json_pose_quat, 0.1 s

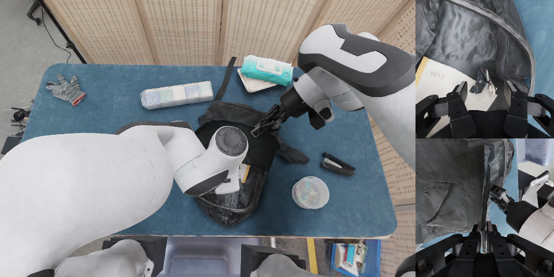R 411 -128 238, -35 59 -73, -80 21 56, 5. L 305 -16 83, 1 6 -100, -25 97 6, 52. Camera 135 1 841, 36 2 -93, 9 -100 1
{"right": {"position": [0.411, -0.128, 0.238], "rotation": [0.018, -0.507, 0.779, 0.369], "gripper": 0.005}, "left": {"position": [0.305, -0.016, 0.083], "rotation": [0.007, -0.127, 0.991, 0.030], "gripper": 0.052}}

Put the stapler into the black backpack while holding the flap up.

{"right": {"position": [0.392, -0.126, 0.199], "rotation": [0.037, -0.515, 0.775, 0.365], "gripper": 0.000}, "left": {"position": [0.308, 0.006, 0.124], "rotation": [-0.027, -0.195, 0.980, 0.011]}}
